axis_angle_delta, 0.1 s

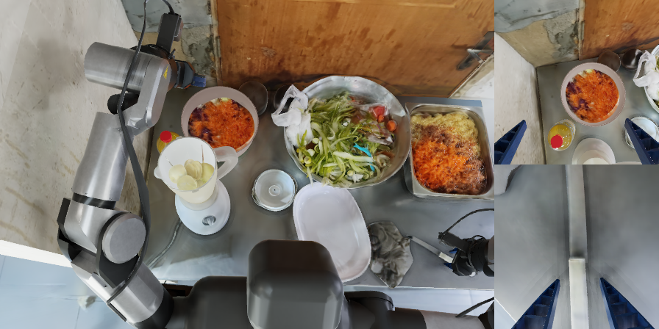R 193 -624 17, 6 9 -99, 86 -52 0, 42. L 535 220 517, 57 -7 -82, -15 -99 -2, 101. Camera 47 52 1261, 34 0 -94, 3 -100 1

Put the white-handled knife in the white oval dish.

right gripper: 0.0
